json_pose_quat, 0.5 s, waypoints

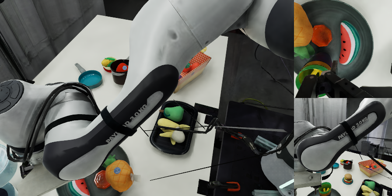R 634 292 149, 4 -2 -100, 66 75 1, 88. Camera 327 428 736, 23 -62 -75, -94 -35 0
{"arm": {"position": [0.634, 0.292, 0.149], "rotation": [0.025, 0.350, 0.936, -0.003], "gripper": 0.088}}

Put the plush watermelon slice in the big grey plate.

{"arm": {"position": [0.623, 0.290, 0.155], "rotation": [-0.001, 0.342, 0.940, -0.002]}}
